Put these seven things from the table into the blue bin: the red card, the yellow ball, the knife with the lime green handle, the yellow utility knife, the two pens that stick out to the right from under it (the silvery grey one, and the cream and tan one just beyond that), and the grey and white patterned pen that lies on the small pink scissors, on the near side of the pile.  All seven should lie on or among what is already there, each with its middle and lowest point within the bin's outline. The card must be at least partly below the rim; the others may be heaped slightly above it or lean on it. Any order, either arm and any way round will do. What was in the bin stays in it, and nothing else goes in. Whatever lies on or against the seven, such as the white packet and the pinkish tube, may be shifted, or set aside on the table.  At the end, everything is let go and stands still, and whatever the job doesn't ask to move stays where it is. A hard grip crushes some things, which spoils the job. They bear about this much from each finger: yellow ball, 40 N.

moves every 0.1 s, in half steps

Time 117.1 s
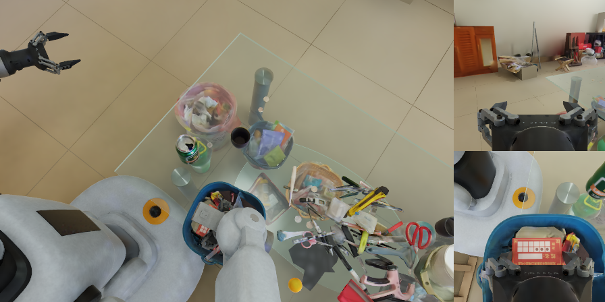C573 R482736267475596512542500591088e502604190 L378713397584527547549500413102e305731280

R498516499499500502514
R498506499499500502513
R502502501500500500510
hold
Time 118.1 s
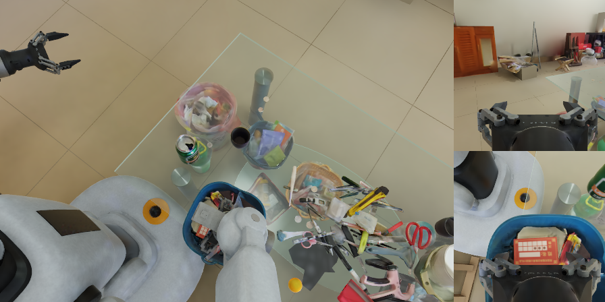C573 R482734266475596511541501591096e501604187 L378713397584527547549500413102e305731280

R526450485501500498460
R541440479503502499462
R552432473503502499481
R552434476501502498493
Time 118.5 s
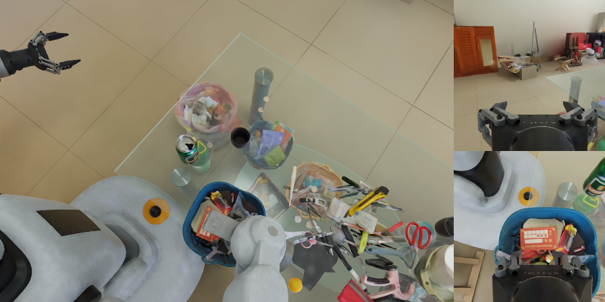C573 R489722261474596510541501591054e495602178 L378713397584527547549500413102e305731280

R549440478
R529464487
R513486498
hold
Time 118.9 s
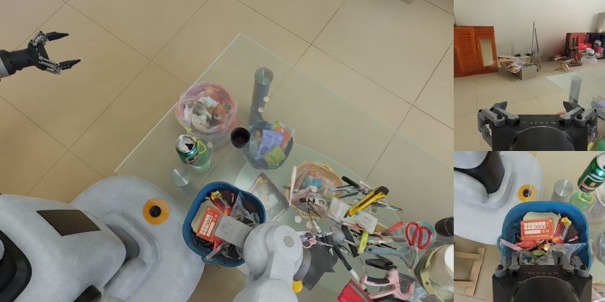C573 R494716259475596511541500591054e491601173 L378713397584527547549500413102e305731280

hold
R524506496503504499500e501502498
R589528482504510498500e511508502
R665558449502516492500e522516506
R708584395498522492500e531522510
